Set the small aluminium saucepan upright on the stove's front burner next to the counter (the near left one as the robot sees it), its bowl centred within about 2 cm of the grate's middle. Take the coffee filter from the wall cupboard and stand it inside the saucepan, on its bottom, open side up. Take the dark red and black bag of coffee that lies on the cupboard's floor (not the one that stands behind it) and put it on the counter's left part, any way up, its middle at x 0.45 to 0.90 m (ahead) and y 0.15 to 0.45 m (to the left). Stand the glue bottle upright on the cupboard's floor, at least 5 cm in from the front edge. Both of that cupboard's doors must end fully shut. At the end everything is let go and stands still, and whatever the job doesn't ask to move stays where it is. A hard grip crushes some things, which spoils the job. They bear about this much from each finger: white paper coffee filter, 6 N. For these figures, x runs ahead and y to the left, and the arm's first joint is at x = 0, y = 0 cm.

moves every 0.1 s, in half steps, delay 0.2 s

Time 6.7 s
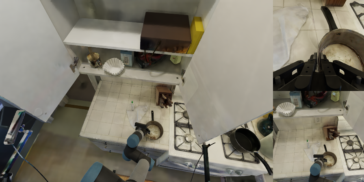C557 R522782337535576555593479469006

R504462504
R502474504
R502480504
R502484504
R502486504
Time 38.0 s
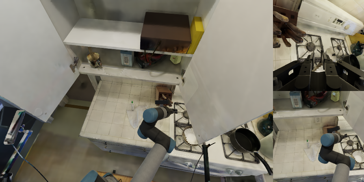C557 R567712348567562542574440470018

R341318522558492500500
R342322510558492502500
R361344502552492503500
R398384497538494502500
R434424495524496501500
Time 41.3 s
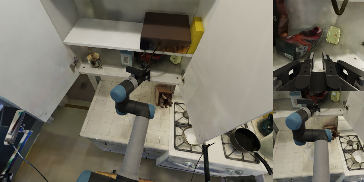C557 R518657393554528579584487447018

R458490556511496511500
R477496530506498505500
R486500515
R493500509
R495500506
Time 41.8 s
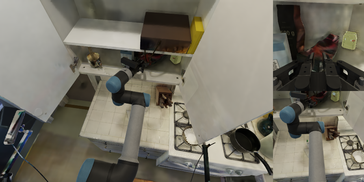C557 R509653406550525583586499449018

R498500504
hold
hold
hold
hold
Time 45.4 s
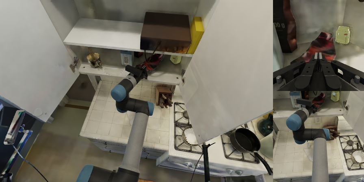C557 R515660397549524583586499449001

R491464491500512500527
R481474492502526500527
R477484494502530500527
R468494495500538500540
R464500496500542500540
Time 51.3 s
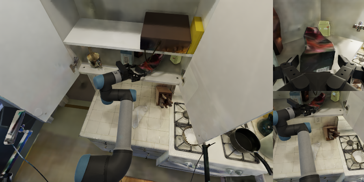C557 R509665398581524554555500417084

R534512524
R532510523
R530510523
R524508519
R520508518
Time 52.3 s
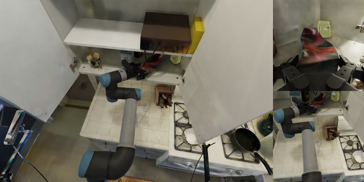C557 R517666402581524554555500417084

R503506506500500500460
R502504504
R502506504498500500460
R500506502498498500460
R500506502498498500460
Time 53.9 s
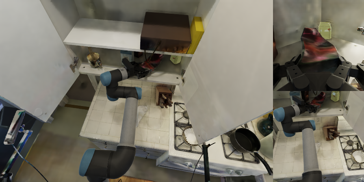C557 R518664404580525554556499417073

R498488496
R498492496
R498492496
R498492496
R500492496
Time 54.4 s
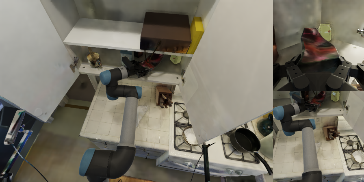C557 R518662404580525554556499417073

R500494496
R500494496
R500494498
R500496498
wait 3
R496498496
R490496485502496500490
R479492468502490500490
R465488446502482500490
R450486422502474500490
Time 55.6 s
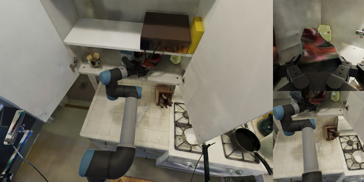C557 R517661403580524555556500417072

R434486397504466500490
R419488373504460498490
R407496350506454497490
R395506328507450495490
R387520309509448493490
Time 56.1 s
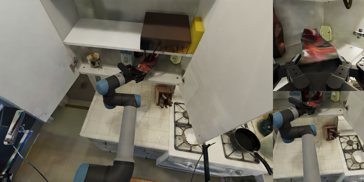C557 R510658390572523565567501426072

R381534296509446491490
R377550288509446489490
R378564286511446487490
R379576290512448485490
R386584301512452485490
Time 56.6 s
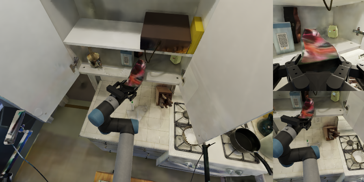C557 R494660362553517583584501446072

R396586318512456485490
R410582342509462487490
R425572371507470489490
R445558408505478490490
R464540442503486494490
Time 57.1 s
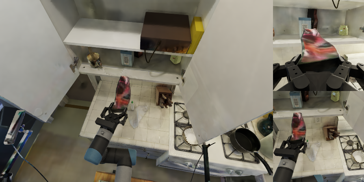C557 R478671333532508594595497468072

R477526467500492496490
R488518485
R493512493
R496510500
R496508502
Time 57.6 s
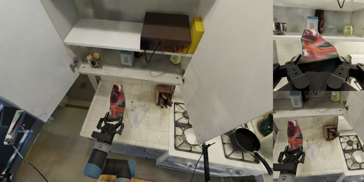C557 R472676323526505596597495474072

R498506502
R498504502
R500504502
hold
hold
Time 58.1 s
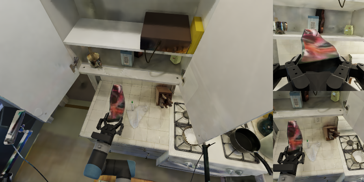C557 R472677323525506597597494475072

R499508508
R495524528498496500490
R486554557496490500490
R477590588494484499490
R468632615492478499490
R460672635488472499490
R453710640486466501490
R465672607490472501490
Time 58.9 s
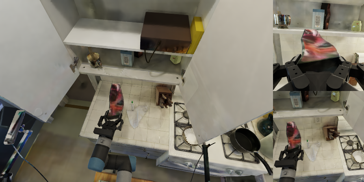C557 R469687333519508598598494481072

R460696598488470501490
R455716584488468501490
R448748571486462503490
R459702550490470501490
R454712531490468503490
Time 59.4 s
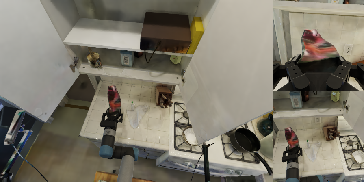C557 R462716350503515599600493498072

R451714511489466505490
R445724492489464505490
R440724474489464507490
R442708458489466507490
R447678448491470505490
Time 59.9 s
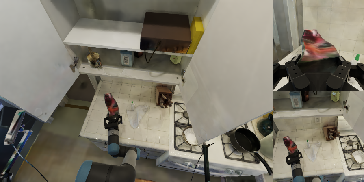C557 R455749355485520597599495517072

R455642449491476505490
R466602458494482503490
R479564472496488502490
R490536483498494502490
R497518492
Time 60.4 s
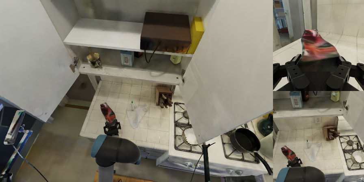C557 R447775349470524592595499531072

R500508496
R502504500
hold
hold
R502512500
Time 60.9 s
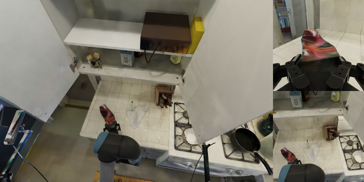C557 R446778347468525591594500533072

R500524500
R500534500
R500542502
R500534502
R500526502
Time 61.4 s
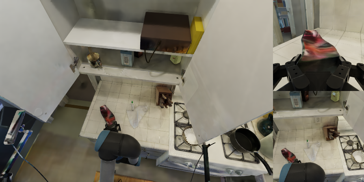C557 R446781347468525591594500533072

R500520502
R500514500
R500510500
R500508500500500500514
R500504502500500500513
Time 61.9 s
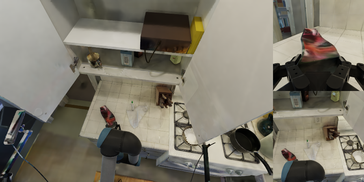C557 R446784347468524592594500533072

R500504502500500500513
R500502502500500500513
R500502500500500500510
hold
hold
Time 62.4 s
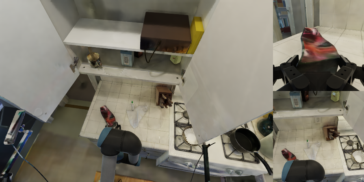C557 R446785347468524592594500533085

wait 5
R500488496
R501476492
R501466490
R501458488
R501454486
R502452484
R502450484
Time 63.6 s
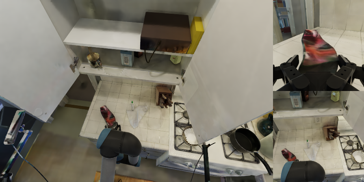C557 R446782346468524592594500533085

R502450484
R501458488
R501470490
R501480494
R500488496
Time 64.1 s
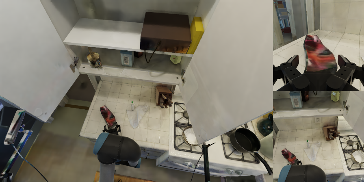C557 R446775344468524592594500533085

R500492498
R500494500
hold
hold
hold
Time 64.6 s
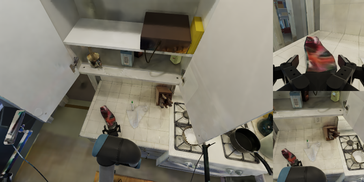C557 R446774343468524592594500533085

hold
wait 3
R508502505498500500500
R526506523496502498500
R556508546490506497500
R589510572486510495500
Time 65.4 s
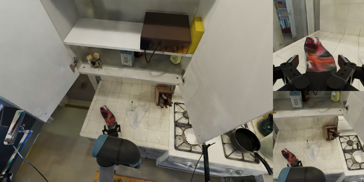C557 R447773343468524592594500533085

R625508592483514492500
R656504603479518492500
R680498607477520492500
R695492601477520494500
R696486589476518496500
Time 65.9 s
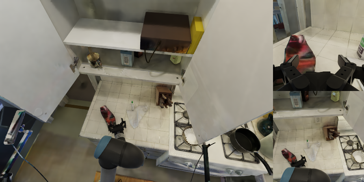C557 R461775354474532591596499528085

R685482574478516496500
R661480555482514498500
R623482539488510499500
R582486523492508499500
R547490513
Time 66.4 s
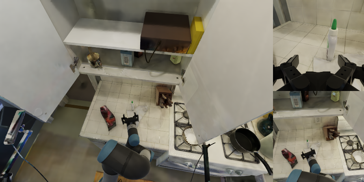C557 R488773367483543589598500519085

R525494507
R512496505
R506496503
R504498502
hold
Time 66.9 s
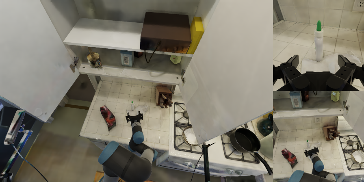C557 R496772369486546588599500516085

hold
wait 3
R497506510500498500486
R496514520500498500486
R495520530500498500486
R492526535
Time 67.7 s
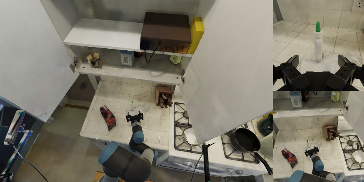C557 R496772369486546588599500516084

R490530539
R490530541
R490532541
R490532541
R491526531
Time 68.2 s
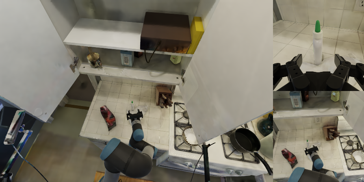C557 R496775374486545588599499517070

R491528531500500502485
R490528533500500502485
R490530535500500502485
R490530537
R490530537
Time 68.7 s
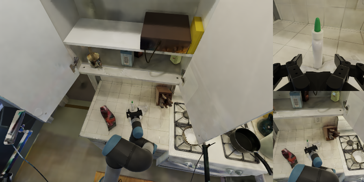C557 R495778380485545588599499517064

R490530535
R490528533
R491526529
R491524527
R491524525
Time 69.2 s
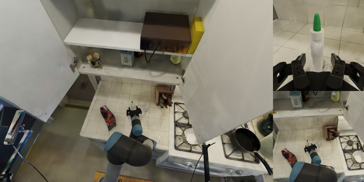C557 R494781385485545588599500516055

R492522521
R492520519
R492518517
R495514512
R495512508498500500460
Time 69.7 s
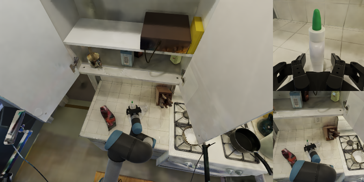C557 R493784389485545588599500516055

R496510504498500500460
R496510502498500500460
R496508500
R496508500498500502460
R496508500498500502473
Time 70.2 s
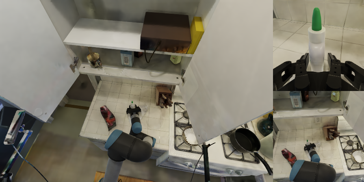C557 R493784390486545588599499516034

R496508500498500502474
R496508500498500500474
R498506498
R498506498
R498506498
R498506498
R498494498
R498482498
R498470498
R498468498
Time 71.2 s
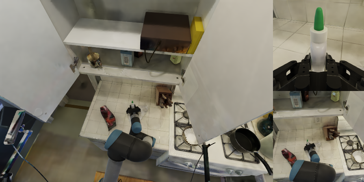C557 R493784390486546588599499516026

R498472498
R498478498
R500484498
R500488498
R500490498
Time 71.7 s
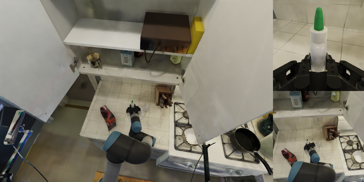C557 R493782390486547587599500516026

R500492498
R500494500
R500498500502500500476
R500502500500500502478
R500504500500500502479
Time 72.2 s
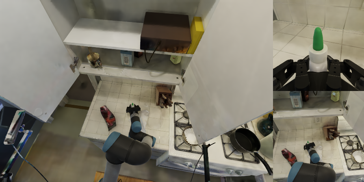C557 R493780390486546588599499516021

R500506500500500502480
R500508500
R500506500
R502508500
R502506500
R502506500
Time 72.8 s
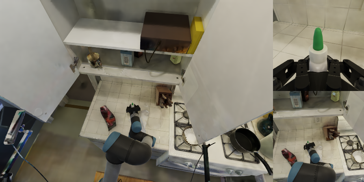C557 R492779390486545588599500516019

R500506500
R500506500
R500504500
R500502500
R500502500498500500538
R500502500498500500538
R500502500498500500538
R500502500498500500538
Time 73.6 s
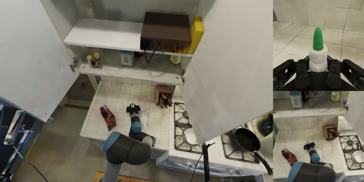C557 R492779390485545588599500516019

R500502500498500500530
R502500500500500500514
hold
R500496500
R500496500
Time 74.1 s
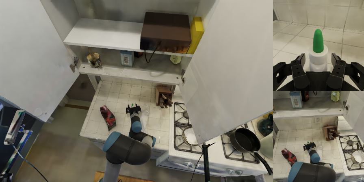C557 R492780390485546588599500516058

R500496500
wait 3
R503498490
R504500482
R504500476
R505502472
R505502472
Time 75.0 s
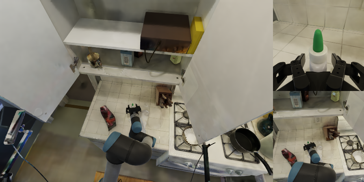C557 R493780389485545588599500516058

R505502474
R502504478
R502508484
R501512488
R501512490
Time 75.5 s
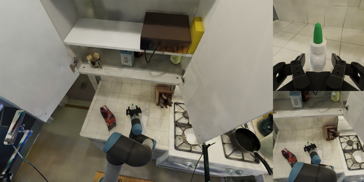C557 R493780385485545588599500516058

R501514492
R501516492
R501518492
R501518492
R501518494
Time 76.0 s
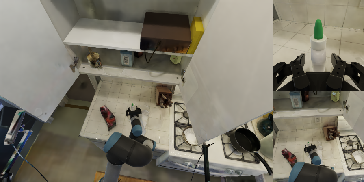C557 R493781384485545588599500516058

R501518494
R501518494
R500516496
R500516496
R500516496
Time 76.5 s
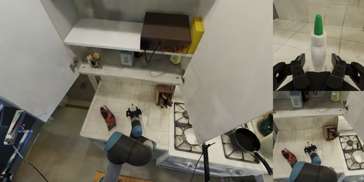C557 R494782383485545588599500516058

R500516496
R501516494
R501518494
R501518494
R500516496
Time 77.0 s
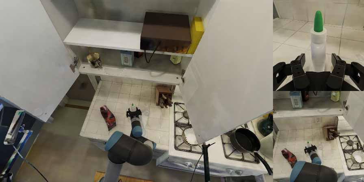C557 R494783383485545588599500516058

R500514496
R500512498
R500510498
R500510500
R500506500
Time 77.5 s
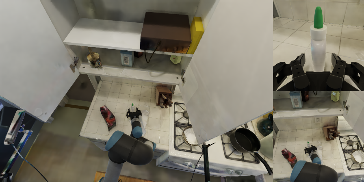C557 R494784382485545588599500516058

R500504500
hold
hold
hold
hold
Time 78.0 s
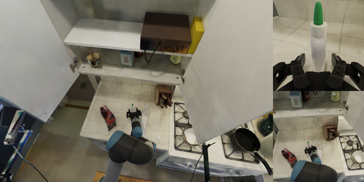C557 R494785382485546588599500516058

R500498504
R499498510
R499498510
R499498508500500500460
R499498506500500500460
R500500504500500500460
hold
R498500502500500500460
R498500500500500500471
